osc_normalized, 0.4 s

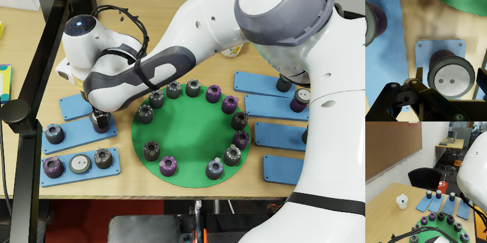R 511 349 75, 0 0 -100, -96 -28 0, 74. Camera -12 202 877, 53 -10 -84, -5 -100 9

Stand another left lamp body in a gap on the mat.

[-0.069, 0.188, 0.071, 0.020, 0.010, 0.057, -0.86]
